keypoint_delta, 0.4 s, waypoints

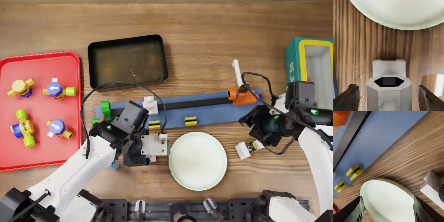R 236 789 211, -42 88 20, 69 46 -56, 50. L -59 838 146, 34 94 1, 6 -1 -100, 56. Camera 906, 0 95 31, 100 0 0

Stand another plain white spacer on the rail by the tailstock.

R546505512551542467512493429 L500500500500500504500500495
